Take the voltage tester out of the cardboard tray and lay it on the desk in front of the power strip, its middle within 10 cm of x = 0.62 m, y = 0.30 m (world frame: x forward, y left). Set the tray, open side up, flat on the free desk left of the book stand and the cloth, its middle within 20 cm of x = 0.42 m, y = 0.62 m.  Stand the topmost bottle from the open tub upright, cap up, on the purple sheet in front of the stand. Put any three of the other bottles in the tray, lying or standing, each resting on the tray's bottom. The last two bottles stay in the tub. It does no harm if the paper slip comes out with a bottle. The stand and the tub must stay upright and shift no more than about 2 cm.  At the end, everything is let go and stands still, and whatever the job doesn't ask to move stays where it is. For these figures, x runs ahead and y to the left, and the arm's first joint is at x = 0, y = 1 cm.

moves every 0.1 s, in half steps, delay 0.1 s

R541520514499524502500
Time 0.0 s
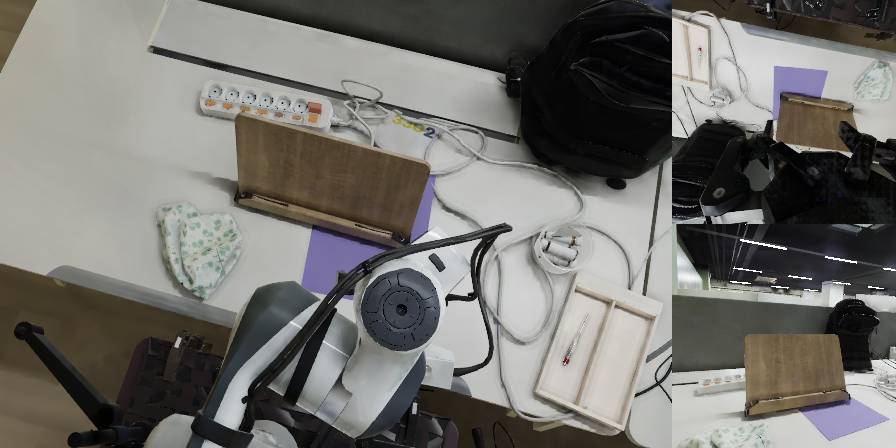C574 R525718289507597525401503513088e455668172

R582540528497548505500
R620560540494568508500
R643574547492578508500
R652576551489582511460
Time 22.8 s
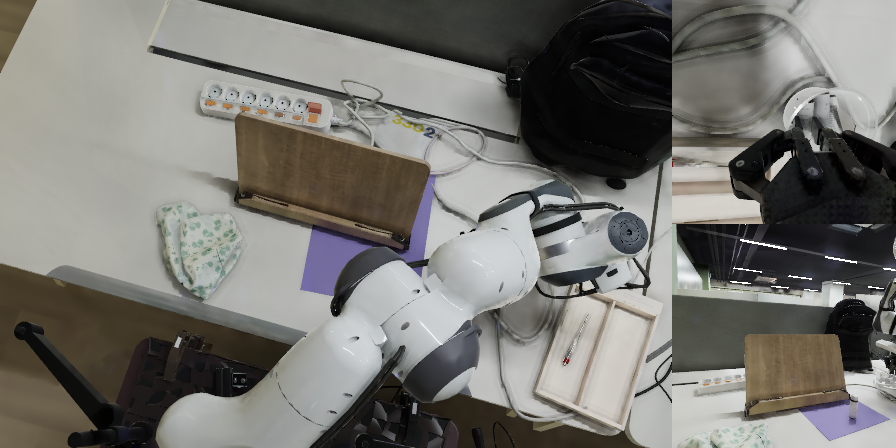C574 R626822324505599513533486593020e527701273

R494388502
R492378500
R484400496495500505490
R478426489493500506490
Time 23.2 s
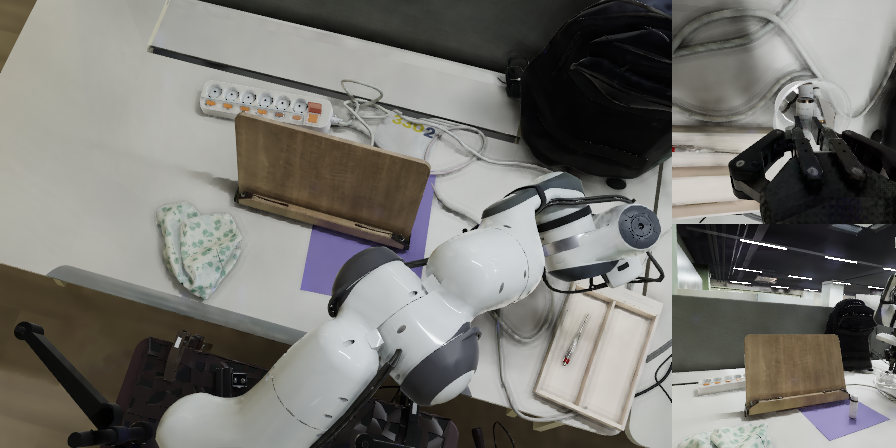C574 R629813327506599516532483593020e527698272

R477452485493502504490
R477466483493502504490
R477470483493502504490
R477470483493502504490
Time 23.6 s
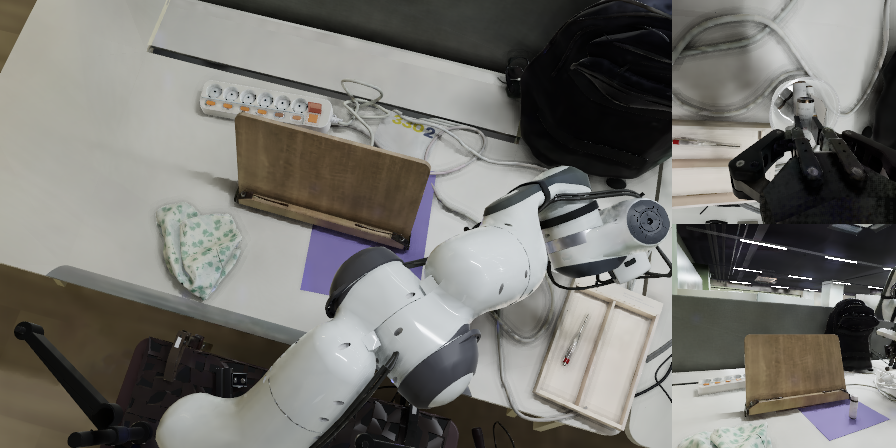C574 R629809327506599516531483593020e526696271

R477472485493504504490
R480476489497504503490
R485484490
R490494492
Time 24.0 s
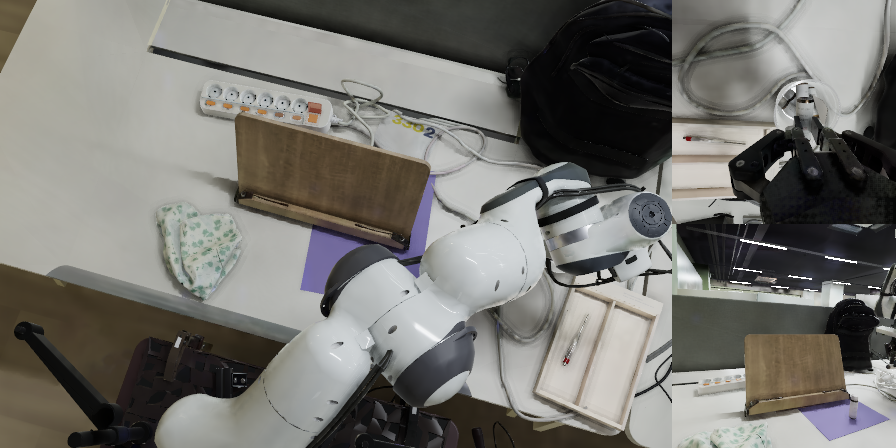C574 R627805326505599513532486594020e524693272

R497502495
R499506498
R503506503
R505504505
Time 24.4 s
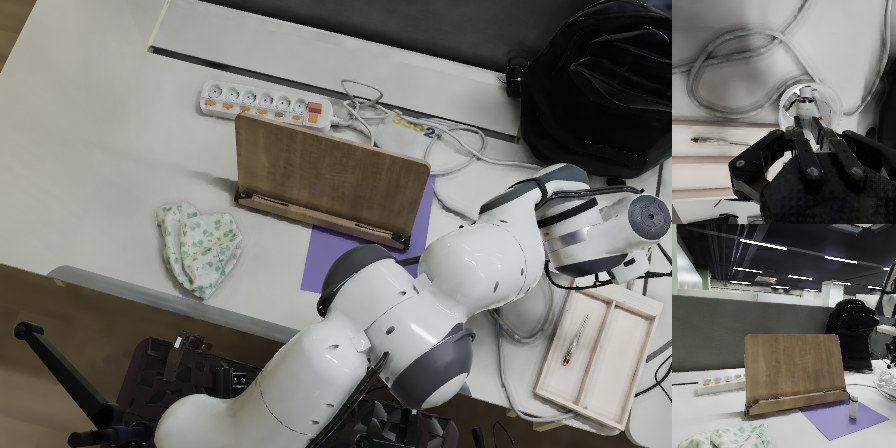C574 R625805325504599513533487593020e523691271

R506502507
R508502506
R508502506
R507502504
R507502504
R507502504
R505502505
R505502505
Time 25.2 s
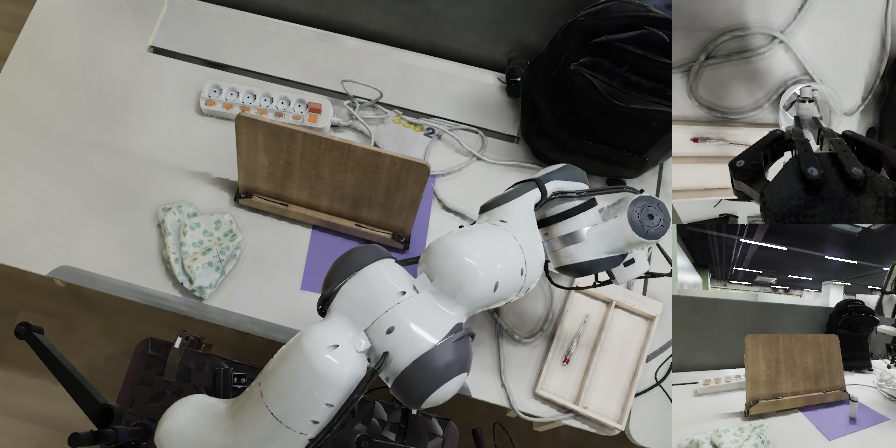C574 R626805325504599513533487593020e523691271

R505502505
R503502503
R503504503
R502504501
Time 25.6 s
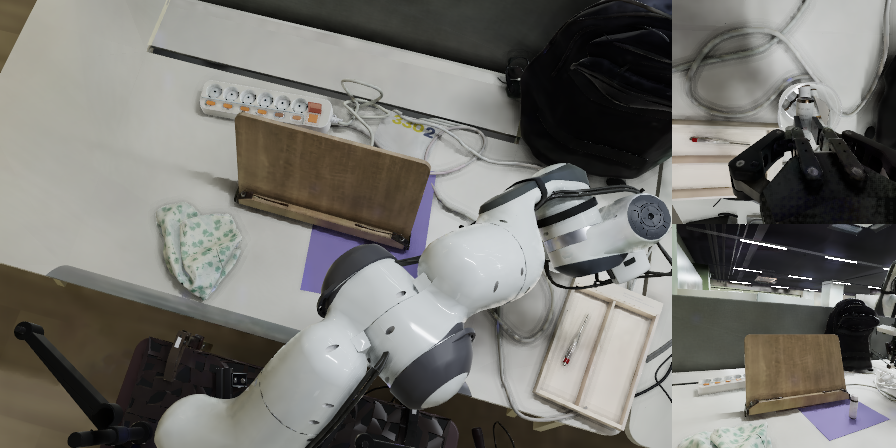C574 R626804325505599513533486593020e523691271

R502504501
hold
hold
hold
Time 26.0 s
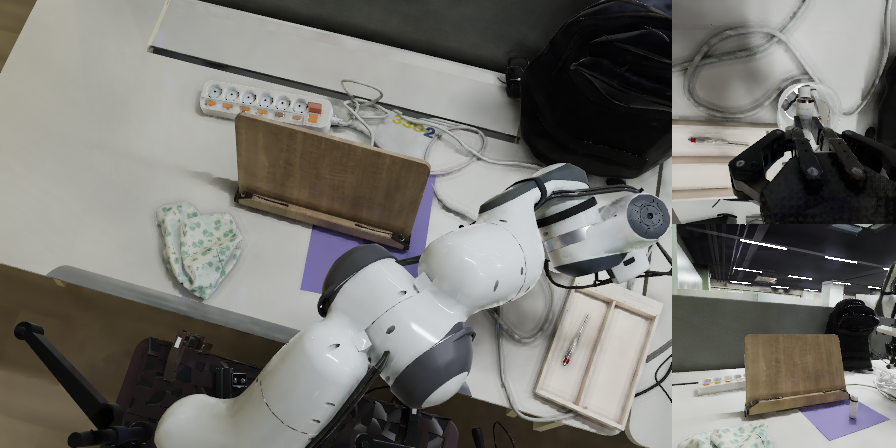C574 R626805325505599513533486593020e524692271

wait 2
R516500475496476499490
R533502452489452499490
R548504431485434498490
R554506422484424500490
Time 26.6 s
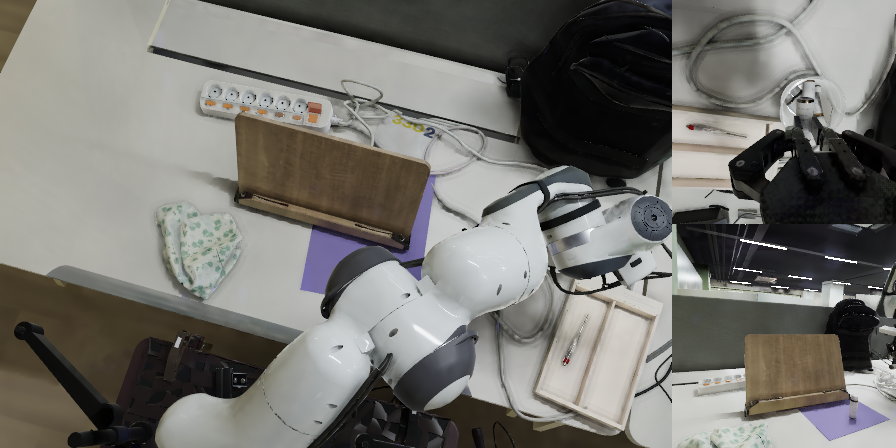C574 R629805322505599511521488597020e525693270

R554506422484420500490
R553506426482418501490
R551506428482416501490
R550506431482416501490
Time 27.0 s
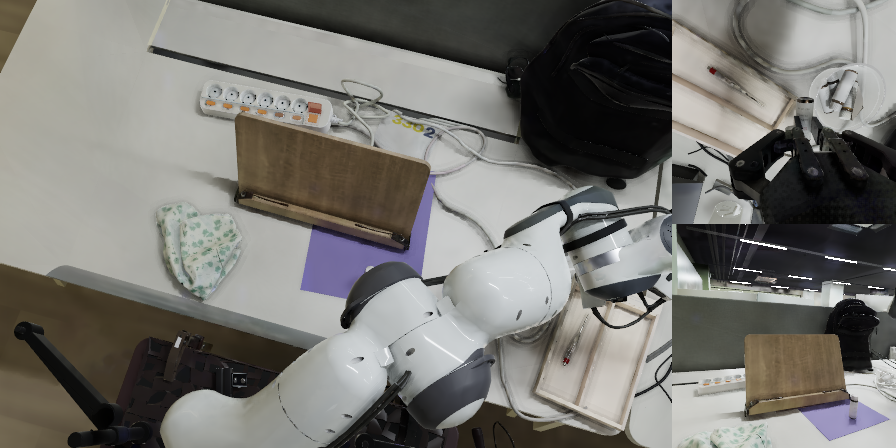C574 R638806309504600504483497599020e531697265

R552508430482416501490
R552508430482416501490
R551506428482416501490
R551506428482416501490
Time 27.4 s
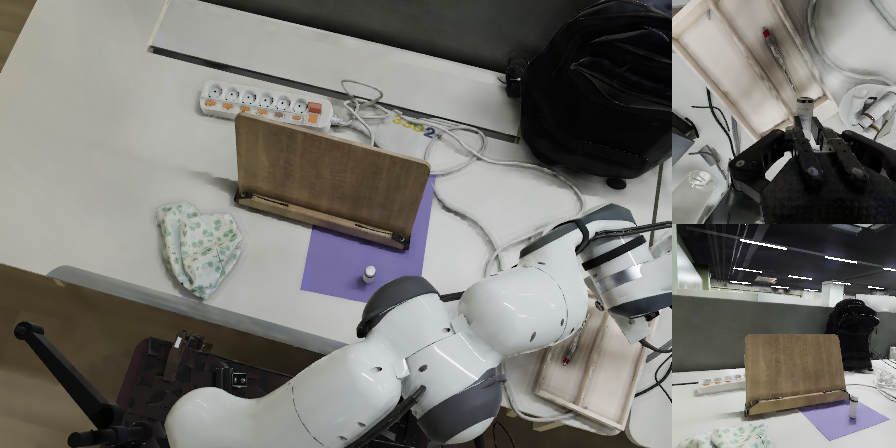C574 R646807298506600497446506584020e535701261

R552514430482416501490
R552524430482418501490
R539548450486438502490
R527568470490456501490
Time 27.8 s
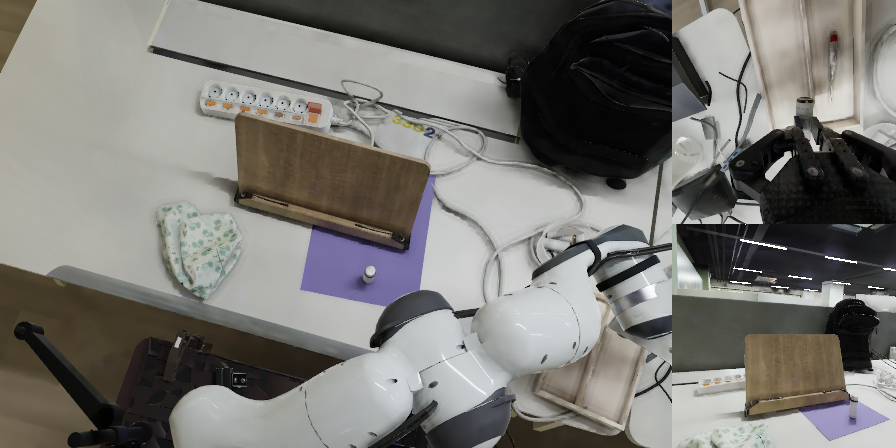C574 R654809286509599491418513556020e539706257

R518578491494474502490
R514580505496484499490
R511560510498488499490
R511542510498492499490
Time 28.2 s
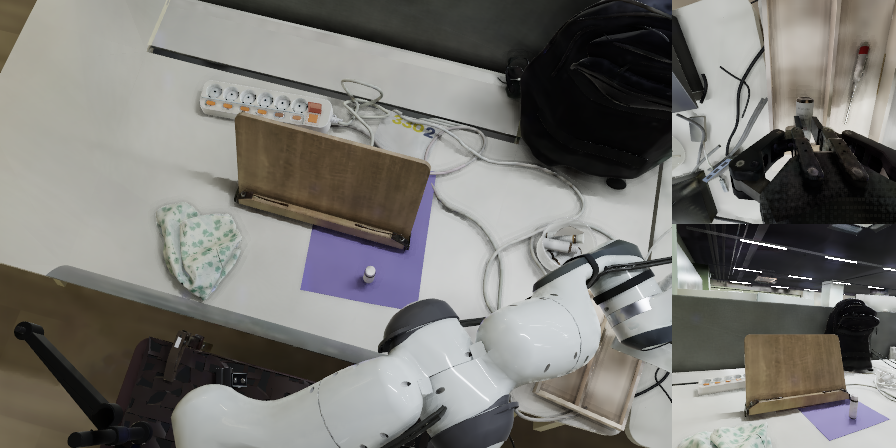C574 R656820283509599489412513545020e542713256

R510522508499492498490
R510510506499494498490
R509502504499494498490
R507500502
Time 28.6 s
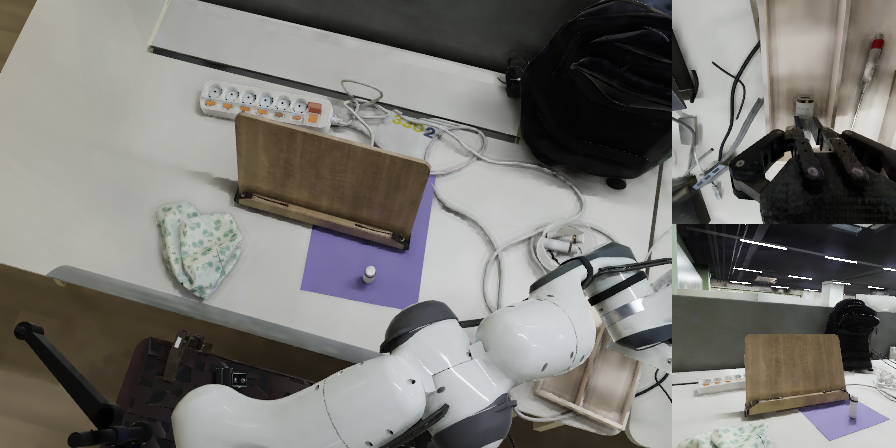C574 R656824283509599489411513544020e543717256

R505500503500494500514
R503500503500494500508
R503502503498494501508
hold
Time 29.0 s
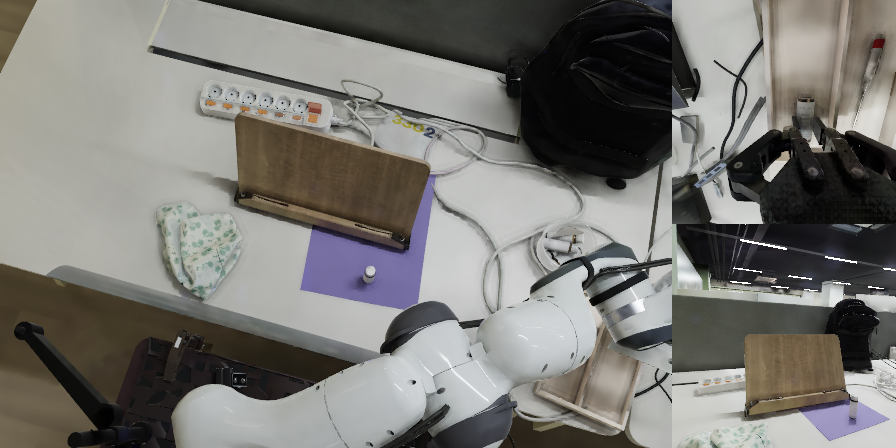C574 R657824283510599490411514544027e543718256

hold
hold
hold
R496498499
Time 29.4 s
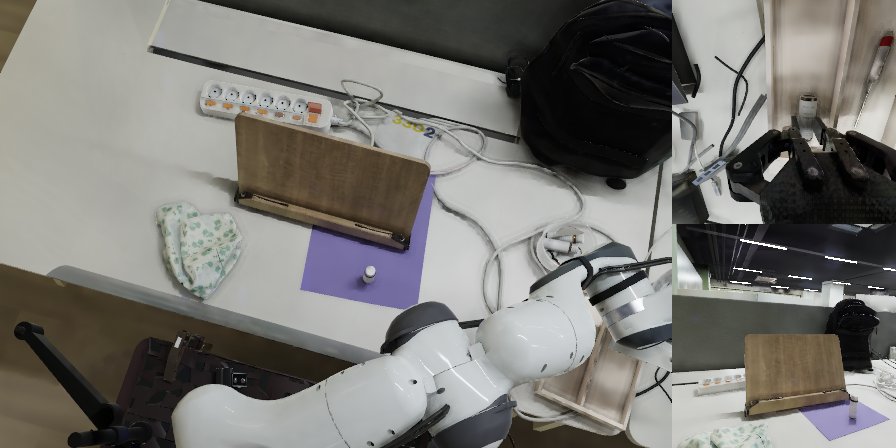C574 R658824284511599489410514542027e543719256

R496498499
R496498499
R496498499
R496470499
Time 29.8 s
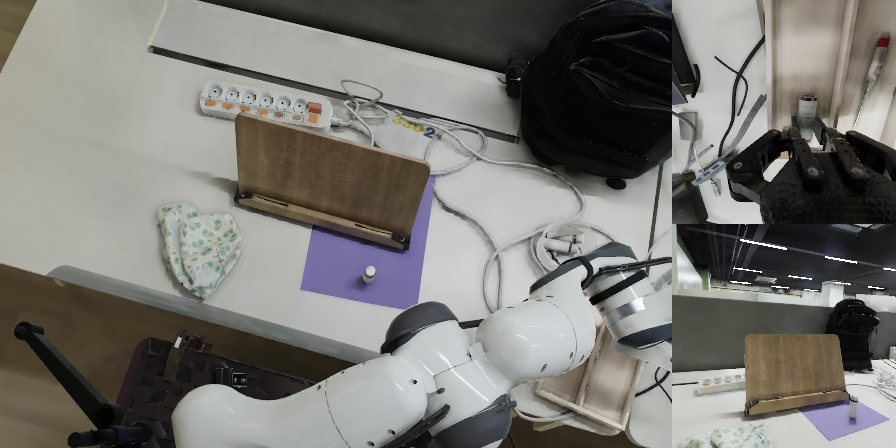C574 R657824284510599489410514542027e543719256

R496440501
R485412512504514501500
R473392524507526502500
R452408544512550505500
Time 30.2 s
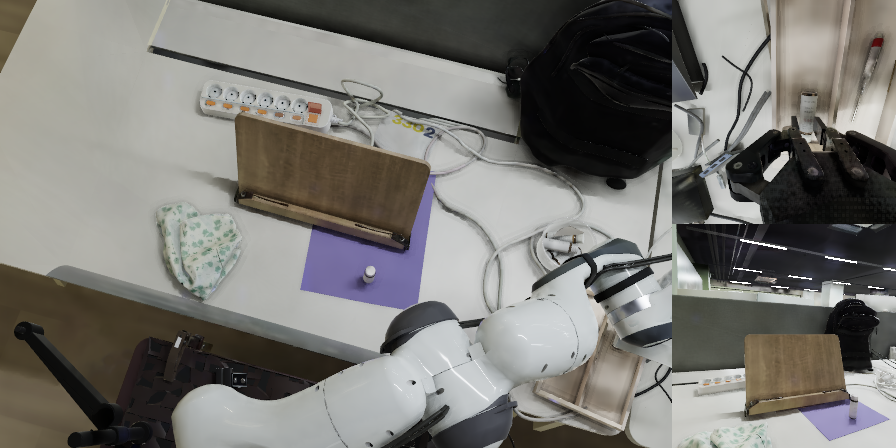C574 R659818284511599489411514543027e543716256

R433436559518568506500
R421466569520580507500
R417484568521586509500
R418488565521588509500
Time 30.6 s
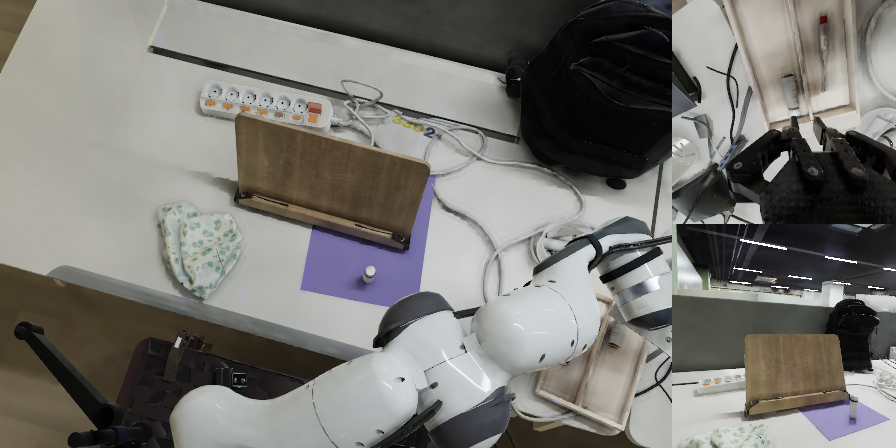C574 R653809295507600496427508568027e540709258

R423486562521590509500
R427482559520590507500
R429480558520590505500
R429480558520592505500
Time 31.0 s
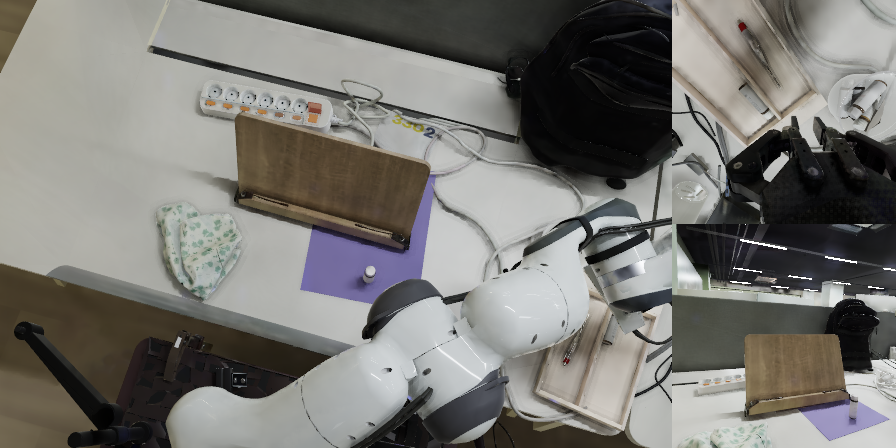C574 R644809307502600504460497592027e536705262

R427480559520592505500
R426480557522592505500
R424482557522592505500
R425496553516576504500
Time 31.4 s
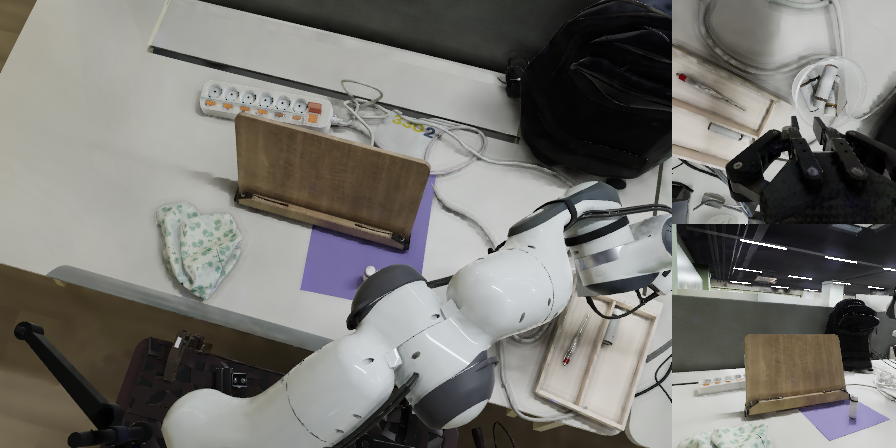C574 R636808320503599514500486599027e532699266

R428510550511560503500
R447510525507540502500
R465504501504526501500
R483494482502518499500
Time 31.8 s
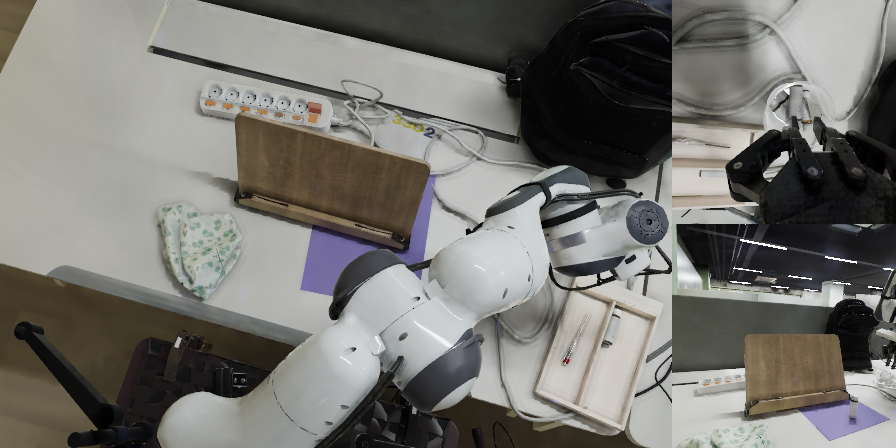C574 R628810330505598519524481595027e527696270

R491488473502516499500
R491484475502514499500
R489486480502512499500
R483492482500510500500
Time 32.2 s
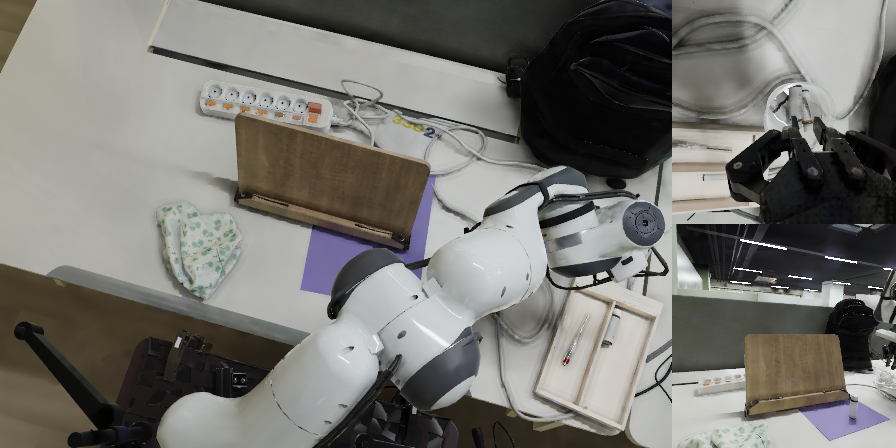C574 R628809330507598519528479594027e526696271

R479502483499506502500
R479514485
R484520488
R494516491
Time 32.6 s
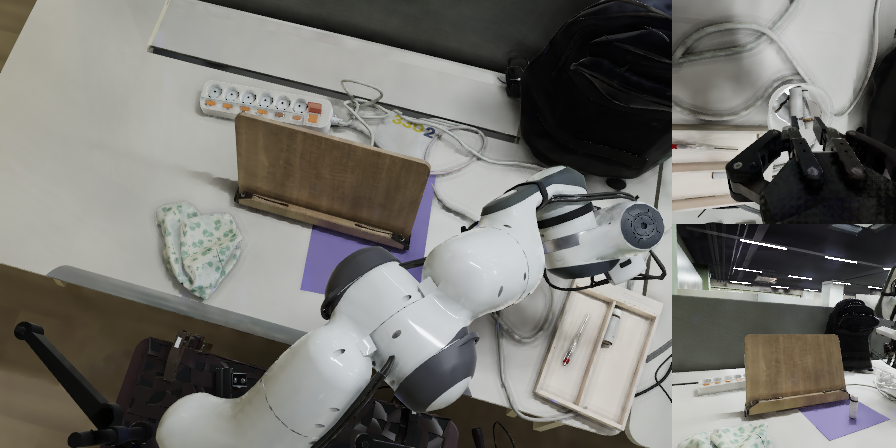C574 R627807328507598520531479593027e525692270

R501510498
R504502501
R507500504
R505500505
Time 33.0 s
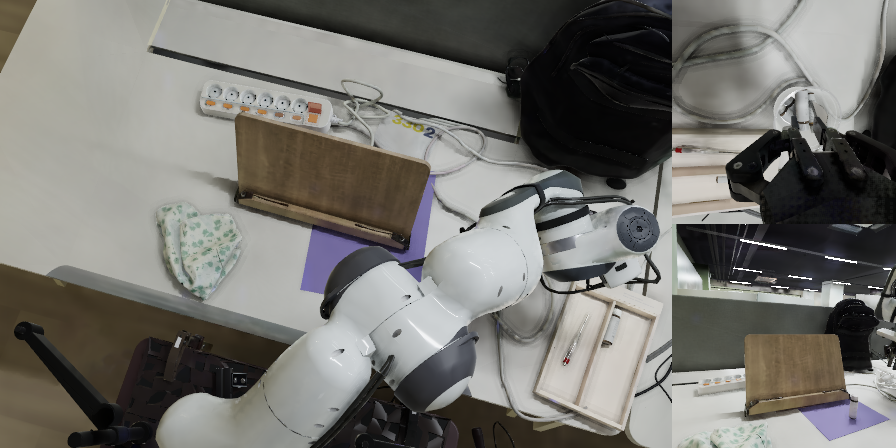C574 R625809327507598519532480593027e524692270

R505500505
R505500505
R505500505
R505500505
R505502503
R503502503
R502504501
R502506499
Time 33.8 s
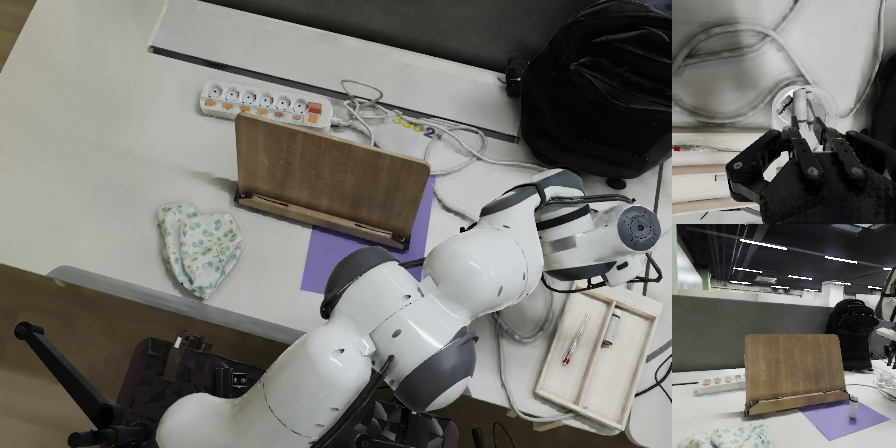C574 R626808328507598519531480593027e524692270

R502506499
R502506499
hold
hold
hold
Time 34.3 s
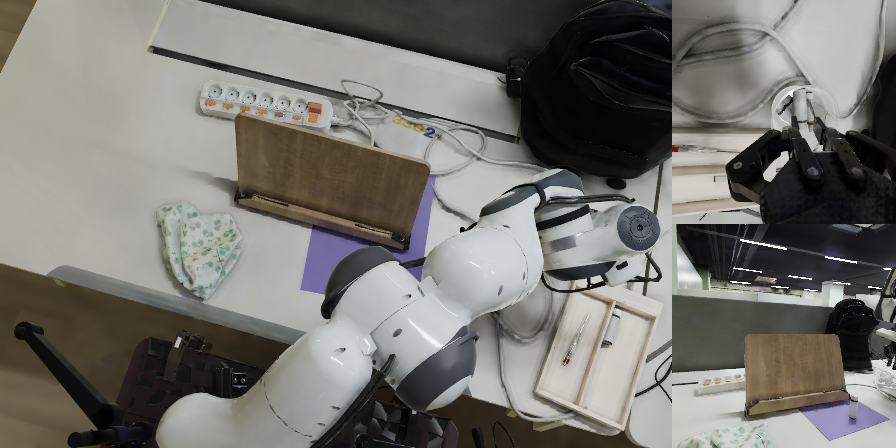C574 R626809328507598519531480593027e525693271

hold
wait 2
R503518503500490500500
R505538509500482500500
R508552514500480500500
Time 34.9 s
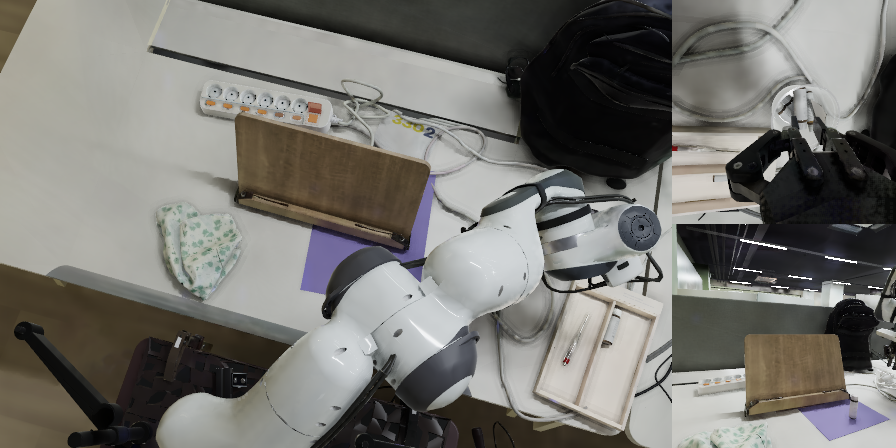C574 R626810328507598519529480593027e525694271

R509560518500480500500
R509558518500486500500
R509550518502490499500
R507540517502494499500
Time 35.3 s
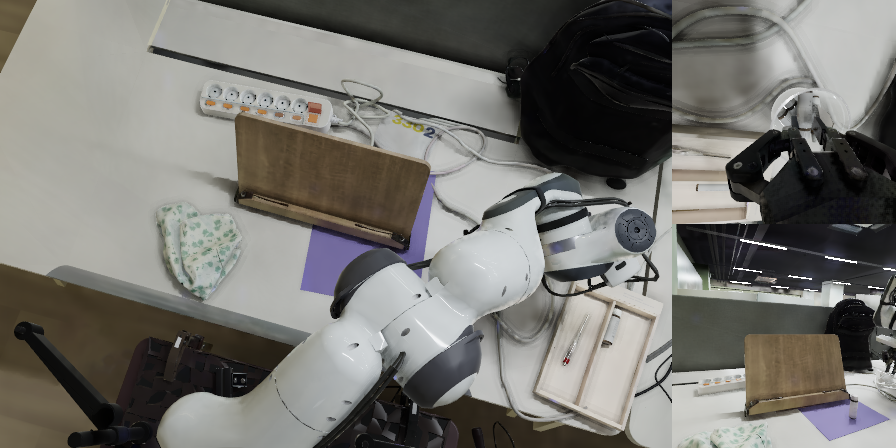C574 R627818329505598518522481596027e528699272

R506532515
R503524512
R501518510
R500516508
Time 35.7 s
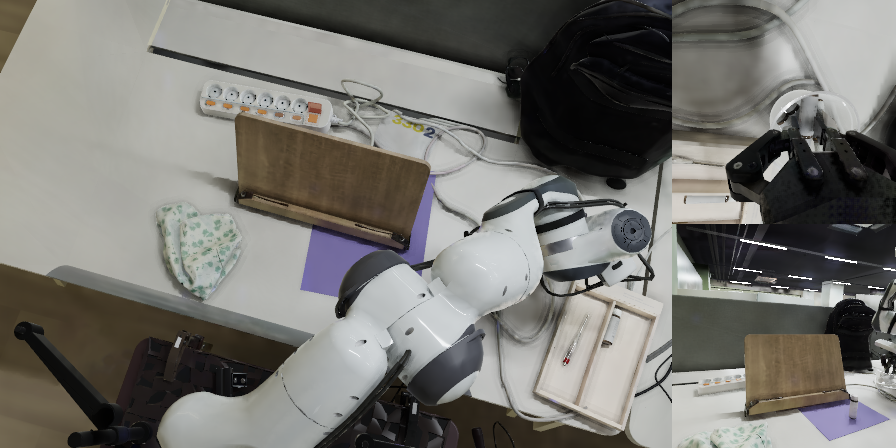C574 R627822330504598518521481596027e529704272

R498514507
R500510506
R500508506
R500508506
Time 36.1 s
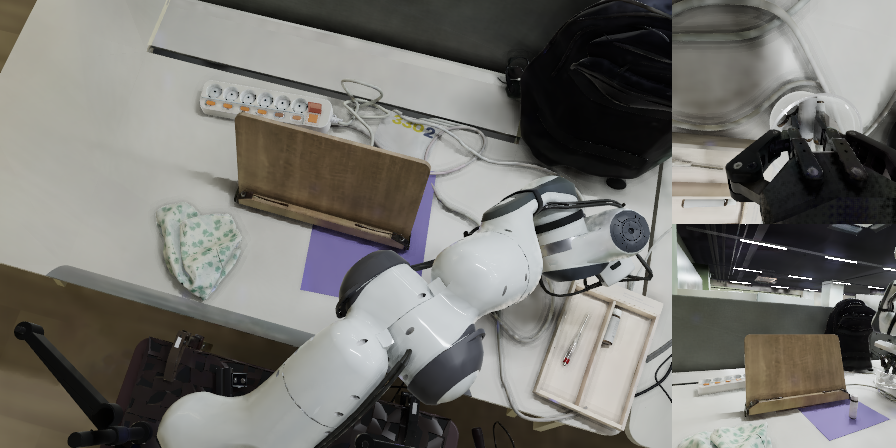C574 R627823330504598518521482596027e529704272

R500508506
R500508506504500499472
R500508506504500499472
R499508504503500497474
R499508502501500498477
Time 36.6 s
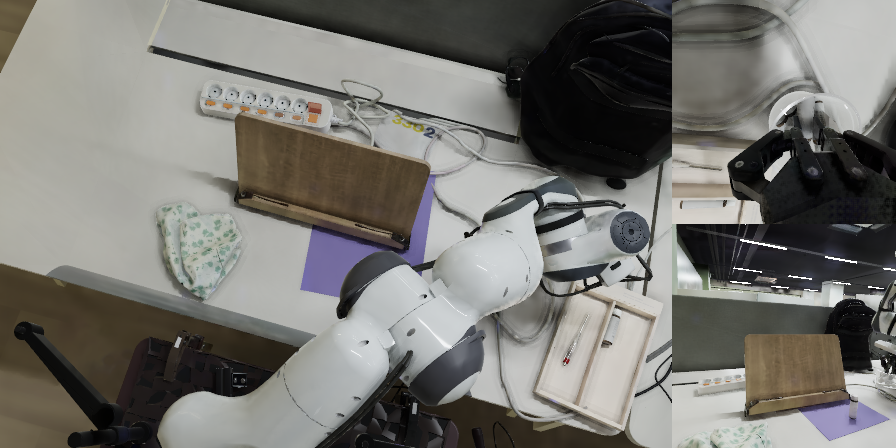C574 R627823330504598519521481596022e530704272

R498508501499500498477
R498508499500500500477
R496508499
R495508497
R495508497
R495508497
R495502495
R494496493
R494486493
R494478493
R494464493
R495448495
R495424497
R497402497
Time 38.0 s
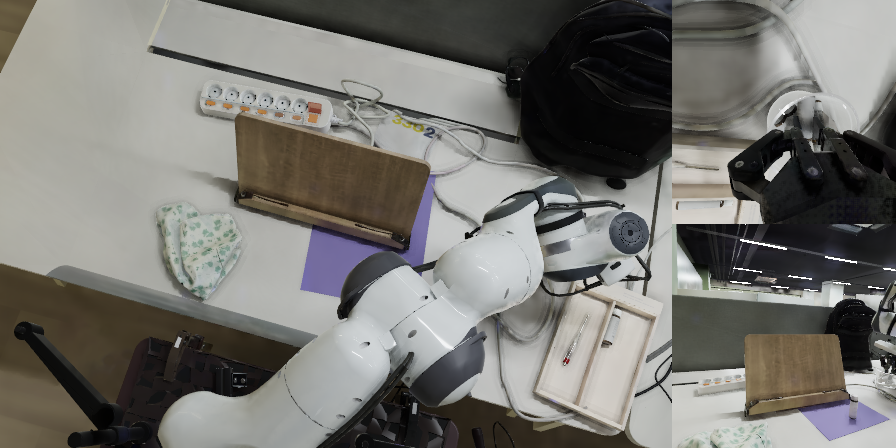C574 R628823331505598520520479596022e530704272

R495386495
R492380492
R486404485495500503490
R483432482493502504490
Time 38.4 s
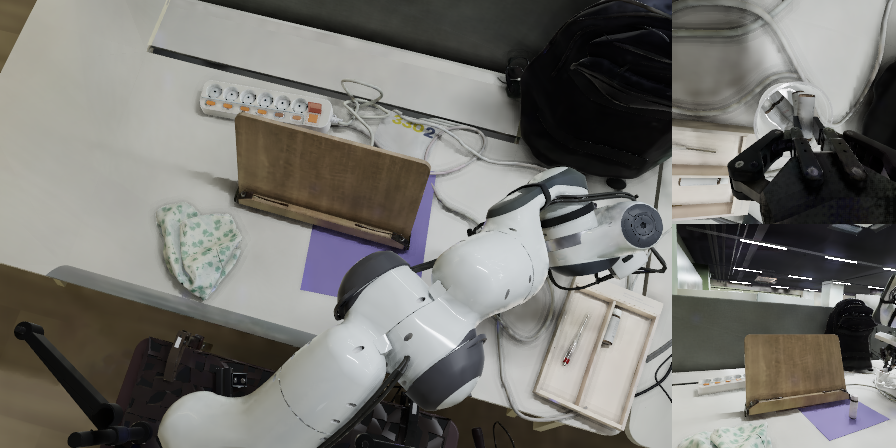C574 R630812333506597523519477595022e529700271

R480458478493502504490
R480472478491502505490
R482474480493502504490
R485470481493502504490
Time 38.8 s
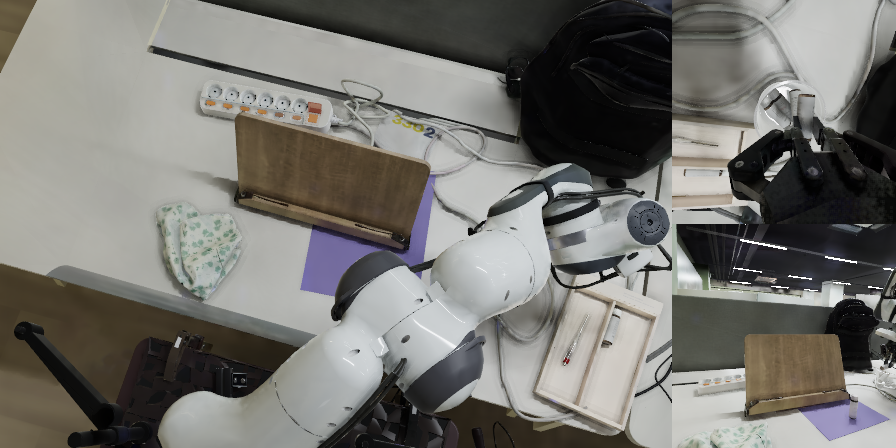C574 R629809333506597522518477596022e528697270

R488470485495504503490
R489474490497504503490
R492484494
R495496497
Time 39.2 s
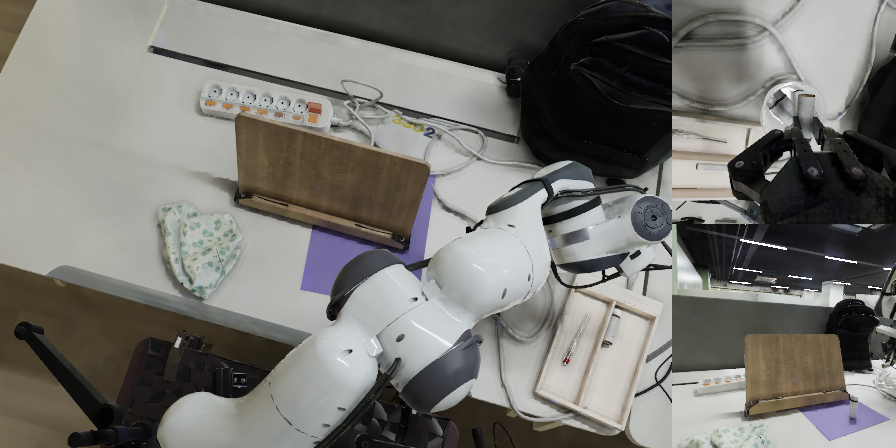C574 R628805331505598520520480596022e526694270

R498506501
R502508501
R505506503
R507504504
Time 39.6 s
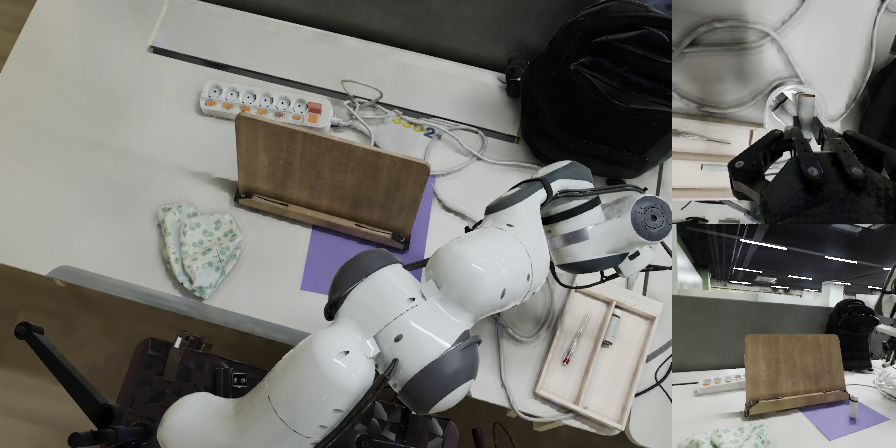C574 R627804330504598519520480596022e526693270

R507504504
R507504504
R507504504
R507504504
R507504504
R528504474493476498490
R549506443486452495490
R568506414482430494490
R579506398480422495490
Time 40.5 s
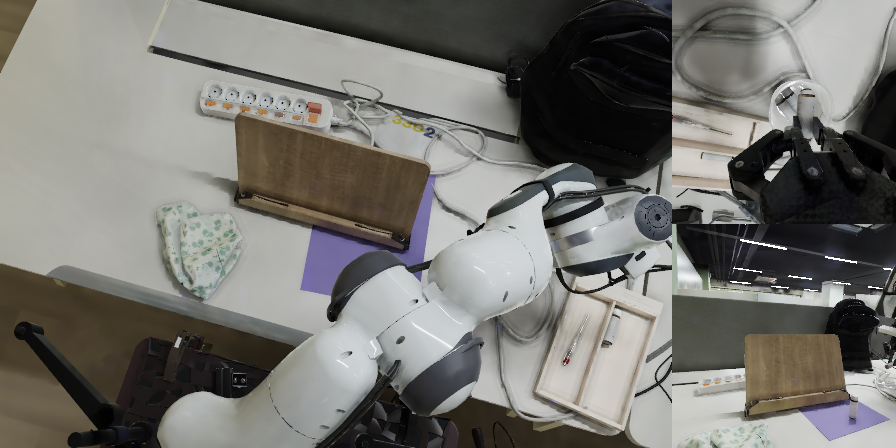C574 R630805326504599515508485598022e527694269

R580506396480416495490
R578506403481414497490
R575506410481414497490
R574506414481414497490
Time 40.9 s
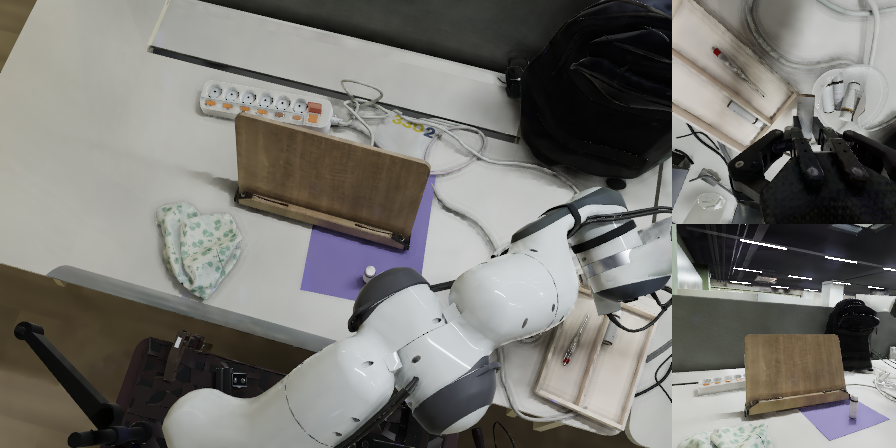C574 R641805308504600504470497595022e533699264

R576506413481412497490
R576508412479412497490
R576512412479412497490
R576518412481414497490
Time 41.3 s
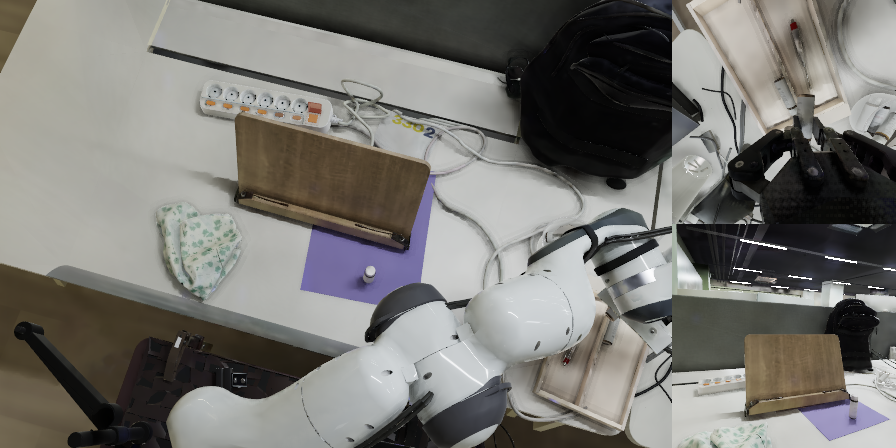C574 R652806293507600493434510574022e538705259

R559544435485432500490
R546566457492450500490
R531582484498470501490
R523586502500480500490
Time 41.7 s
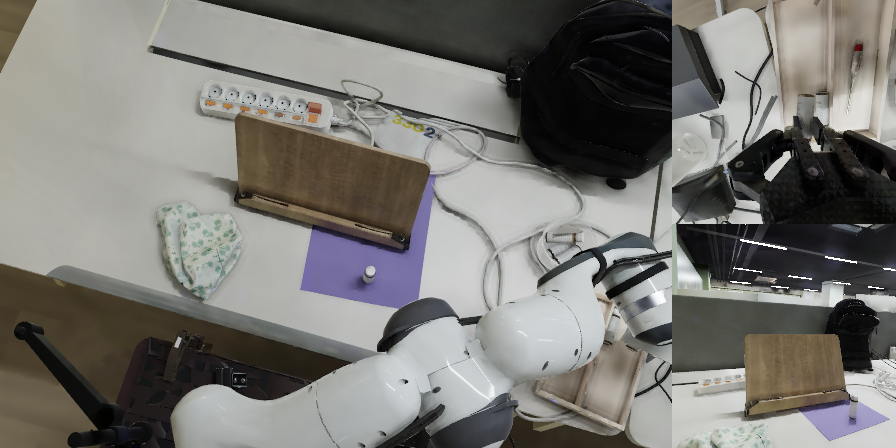C574 R659812281510599487415515550022e542712256

R521568509501488498490
R520546511503490497490
R519526509505492497490
R519512507506494498490
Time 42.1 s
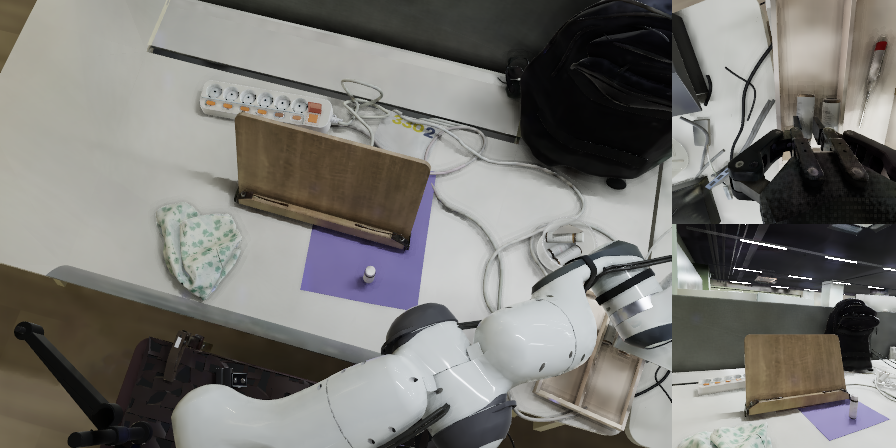C574 R659822281510598486413516546022e543721256

R516502506506494498490
R514500507506494498490
R512500505504494499514
R510502506504494501506
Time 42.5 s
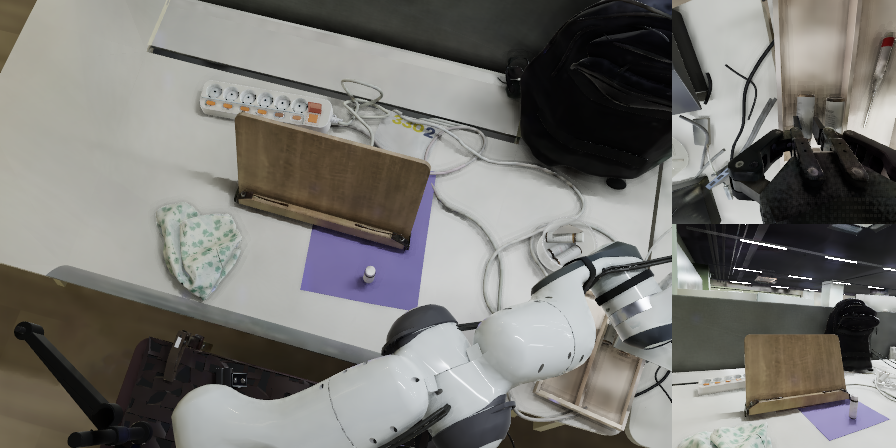C574 R660823281511598486413516546022e544723255

R510502506504494501506
R507502502504494501500
R502504499
hold
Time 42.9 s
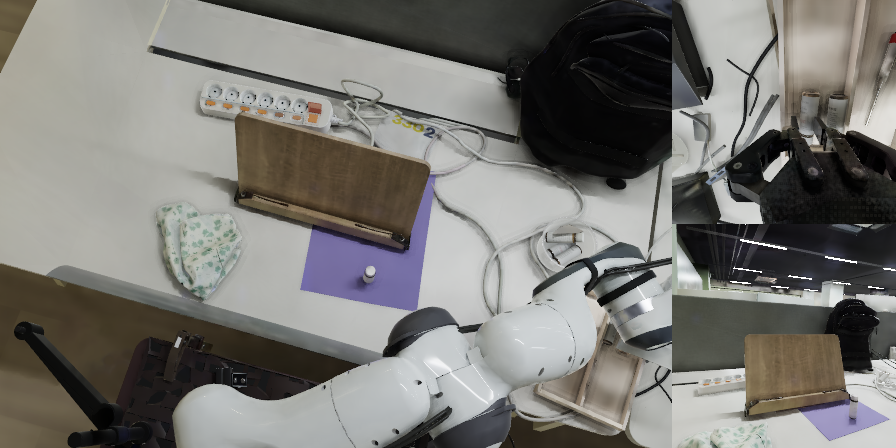C574 R662823282512599488412516544028e544724255

hold
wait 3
R496472501
R496444501
R487416512501504502500
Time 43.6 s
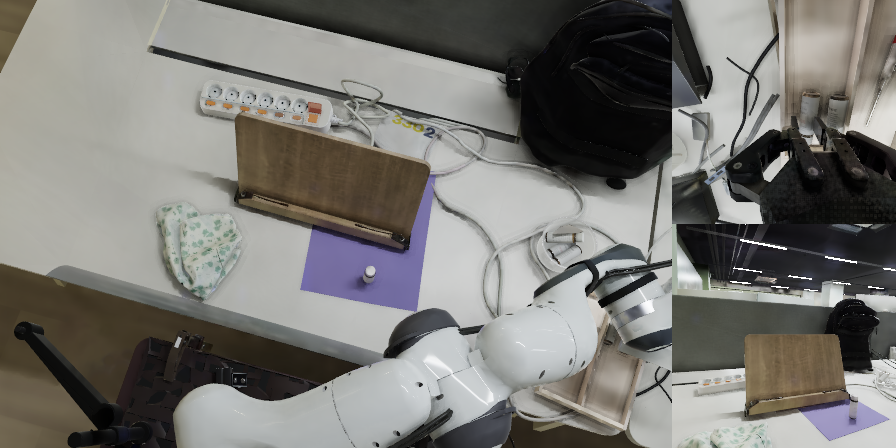C574 R662823282512599489411515544028e544723254

R477394521501508504500
R446406560507520511500
R415430593514534515500
R392458622518544520511
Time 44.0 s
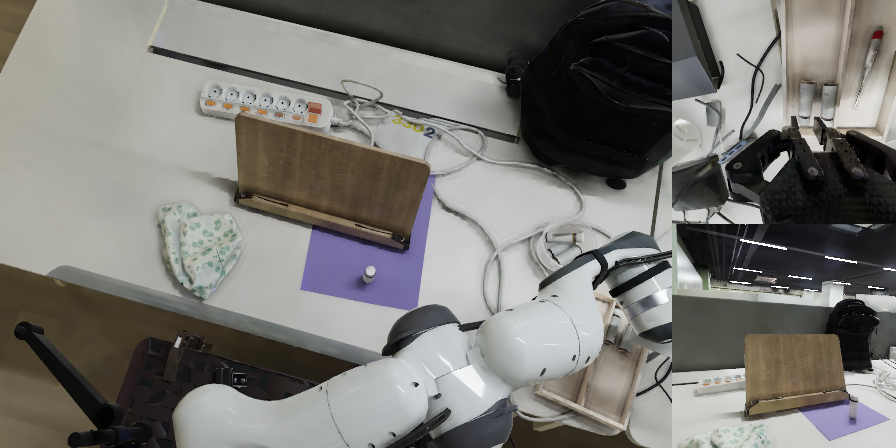C574 R661811287511599491413514547028e543718255

R380478633521548523511
R379484636521552523510
R382484631521552523500
R384484626519552524500
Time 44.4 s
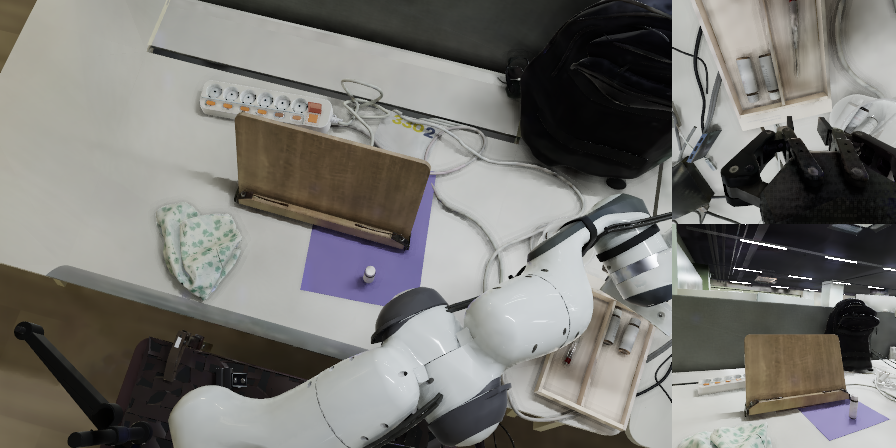C574 R648808309501600501423500564039e540714261

R386482623519550524500
R401496601513540519500
R416508580507530513500
R441508543502520508500
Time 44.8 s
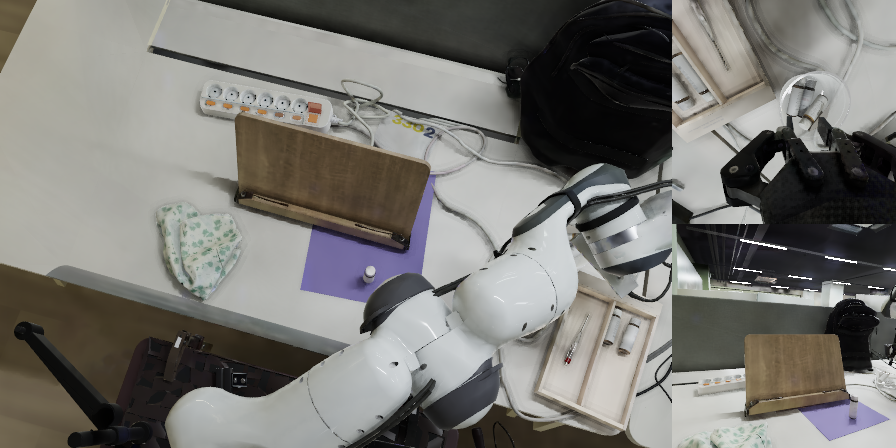C574 R634809329493599511438487577040e537712266

R463504518501514504500
R479496499501512502500
R488490493501510502500
R488488493501510502500
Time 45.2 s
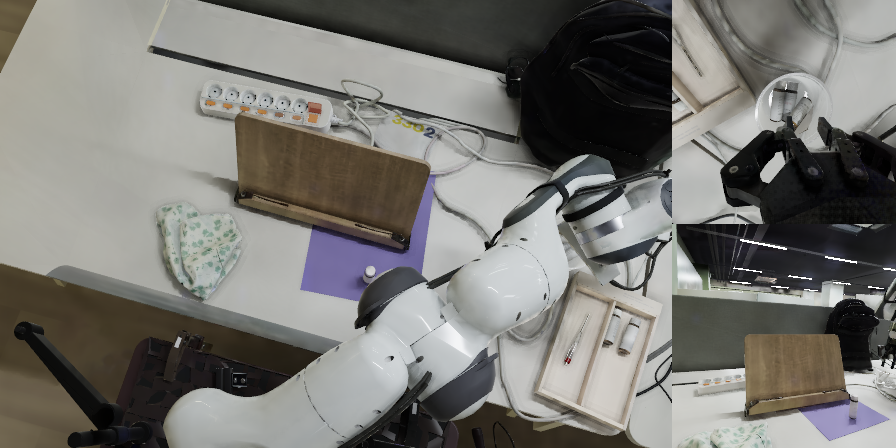C574 R630811333491599512440485579040e535712268

R488488493501510502500
R485492491499508502500
R482502488499506502500
R482514486
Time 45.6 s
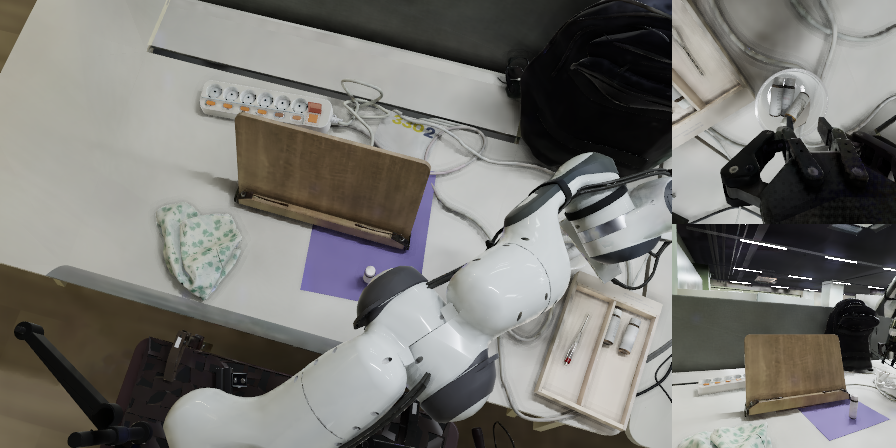C574 R631807334492599514443484581040e535709267

R482522488
R487520491
R495512497
hold
